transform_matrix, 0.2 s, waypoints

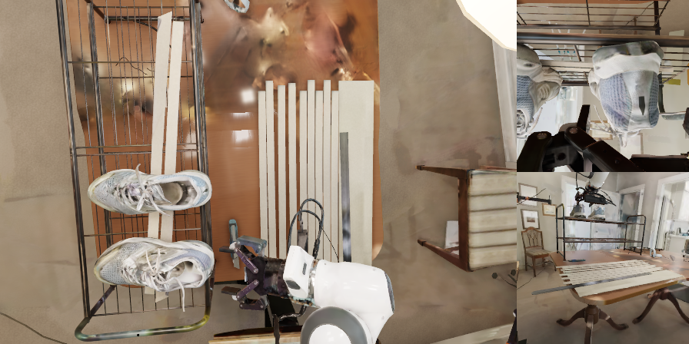R 515 256 404, -4 87 -50, -100 -4 1, 88. Camera 792 244 1122, -9 -9 -99, 0 -100 9
matrix: 0.011 -0.999 -0.039 0.515 -0.498 -0.039 0.866 0.256 -0.867 0.010 -0.498 0.404; gripper: 0.088

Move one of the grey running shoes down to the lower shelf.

matrix: 0.020 -0.999 -0.040 0.518 -0.483 -0.045 0.875 0.260 -0.876 0.001 -0.483 0.409
